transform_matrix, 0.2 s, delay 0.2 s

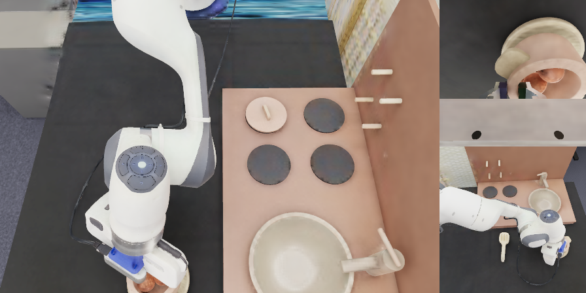R 823 -85 73, 32 -22 -92, 52 85 -2, 14. Camera 912 88 749, -45 -1 -89, 1 100 -1
matrix: -0.791 0.519 0.324 0.823 0.471 0.855 -0.219 -0.085 -0.390 -0.020 -0.920 0.073; gripper: 0.014

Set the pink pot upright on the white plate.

matrix: -0.801 0.508 0.317 0.827 0.468 0.861 -0.199 -0.086 -0.374 -0.011 -0.927 0.076; gripper: 0.000
